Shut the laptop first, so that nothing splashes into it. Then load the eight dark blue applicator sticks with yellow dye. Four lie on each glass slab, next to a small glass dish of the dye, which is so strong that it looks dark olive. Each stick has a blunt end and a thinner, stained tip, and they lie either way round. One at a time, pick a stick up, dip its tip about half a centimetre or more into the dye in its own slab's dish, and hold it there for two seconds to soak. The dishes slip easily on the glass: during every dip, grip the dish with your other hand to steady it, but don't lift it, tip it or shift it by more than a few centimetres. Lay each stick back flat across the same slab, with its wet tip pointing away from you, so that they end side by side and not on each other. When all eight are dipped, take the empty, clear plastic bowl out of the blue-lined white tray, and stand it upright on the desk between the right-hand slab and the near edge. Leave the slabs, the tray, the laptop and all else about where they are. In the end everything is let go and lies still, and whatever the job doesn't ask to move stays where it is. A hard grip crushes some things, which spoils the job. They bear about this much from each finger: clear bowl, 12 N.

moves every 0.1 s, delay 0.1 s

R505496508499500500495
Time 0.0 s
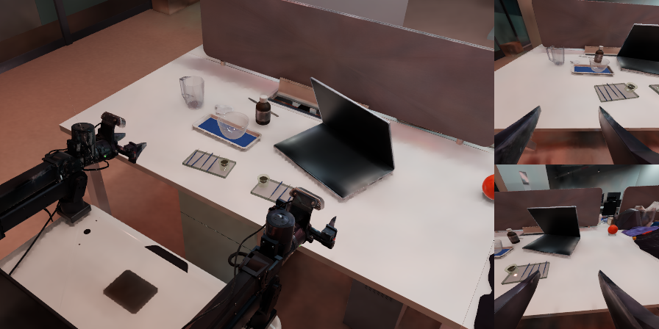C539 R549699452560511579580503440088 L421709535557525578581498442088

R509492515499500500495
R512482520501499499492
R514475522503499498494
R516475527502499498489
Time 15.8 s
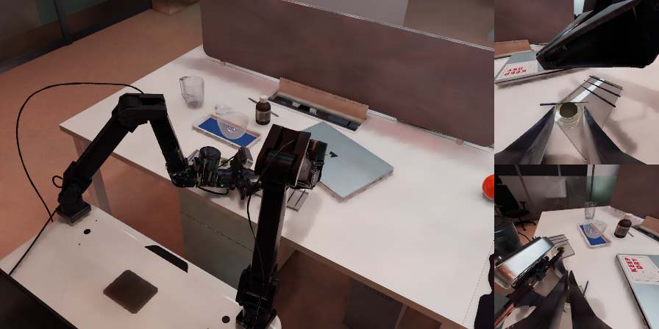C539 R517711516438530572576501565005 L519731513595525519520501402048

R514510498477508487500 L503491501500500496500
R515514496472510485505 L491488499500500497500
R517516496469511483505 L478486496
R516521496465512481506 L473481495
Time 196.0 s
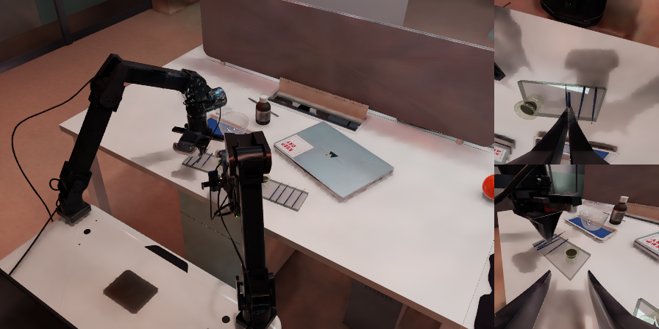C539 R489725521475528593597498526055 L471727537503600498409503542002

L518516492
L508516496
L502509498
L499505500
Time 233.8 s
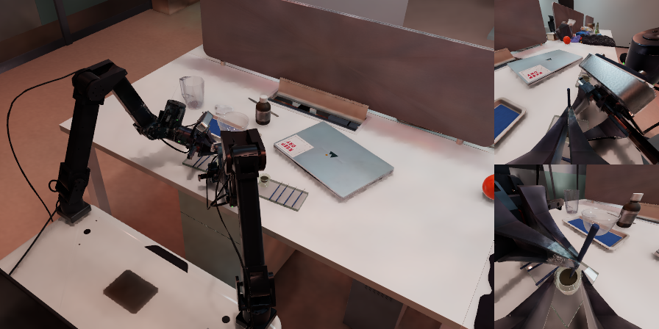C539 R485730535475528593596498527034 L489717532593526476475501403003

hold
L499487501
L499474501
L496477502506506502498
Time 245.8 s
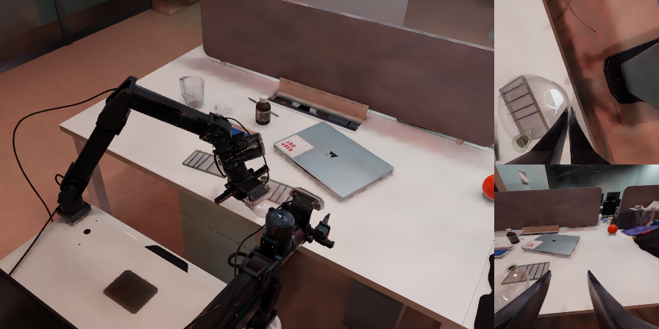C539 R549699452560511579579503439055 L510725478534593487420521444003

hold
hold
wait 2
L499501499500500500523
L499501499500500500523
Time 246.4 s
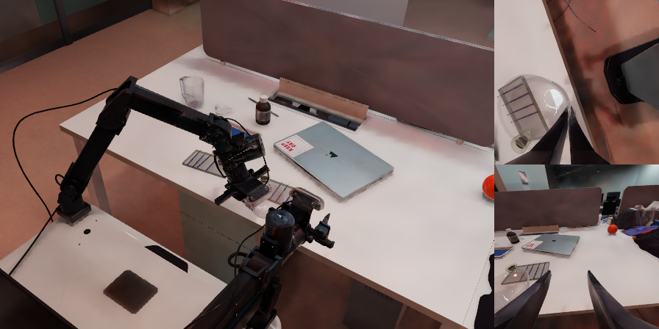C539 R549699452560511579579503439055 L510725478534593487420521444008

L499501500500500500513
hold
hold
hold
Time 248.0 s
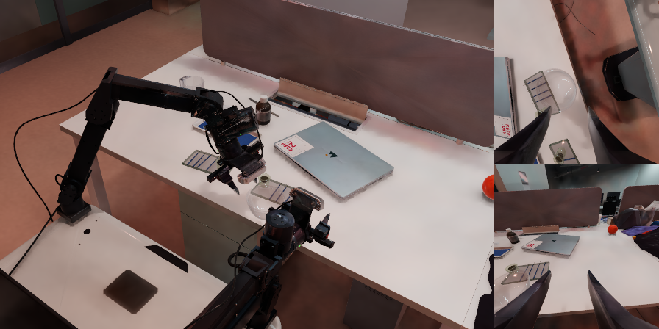C539 R549699452560511579579503439055 L506707480535593487421522443055

hold
hold
hold
hold
hold
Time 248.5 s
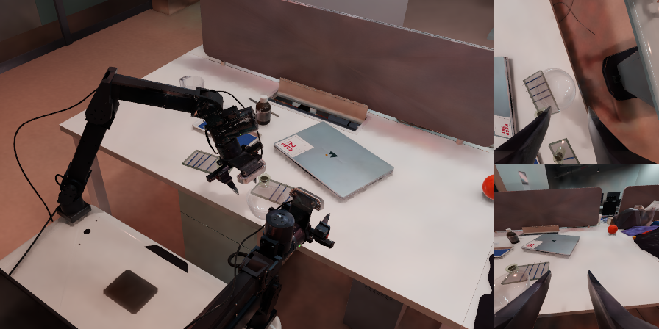C539 R549699452560511579579503439055 L505707480534593487421521443055

hold
hold
hold
hold
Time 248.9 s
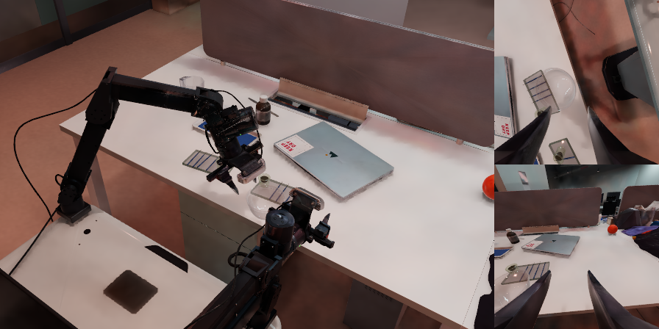C539 R549699452560511579579503439055 L505706480534593487421521443055

hold
hold
hold
hold
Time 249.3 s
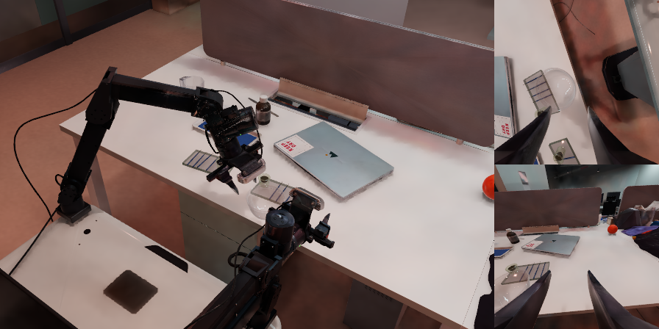C539 R549699452560511579579503439055 L505706480534593487421521443055

done
